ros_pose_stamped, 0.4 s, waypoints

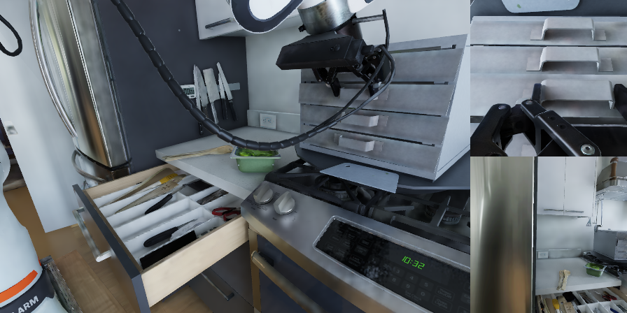R 615 -313 275, 59 -10 -80, 16 99 0, 75. Camera 60 -500 339, 66 67 -33, 69 -72 -7
pose: {position: {x: 0.6152, y: -0.3129, z: 0.2750}, orientation: {x: 0.075, y: 0.945, z: -0.025, w: 0.317}}
gripper: {position: 0.0753}

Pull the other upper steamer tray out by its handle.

pose: {position: {x: 0.5192, y: -0.2954, z: 0.2743}, orientation: {x: 0.074, y: 0.946, z: -0.025, w: 0.315}}
gripper: {position: 0.0601}
